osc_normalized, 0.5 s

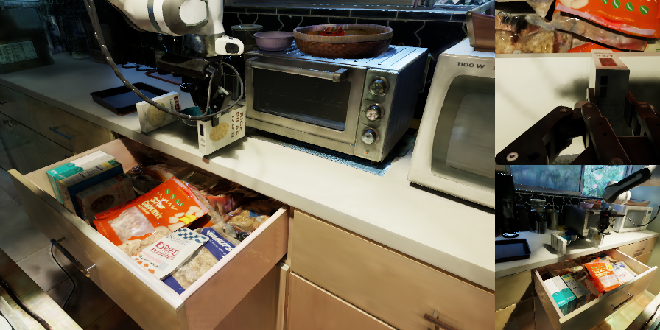R 615 -25 360, 1 3 -100, 5 100 3, 28. Camera 31 -589 673, 69 53 -49, 60 -80 -3

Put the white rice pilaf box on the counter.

[0.060, -0.004, -0.076, -0.008, 0.003, -0.003, 0.99]
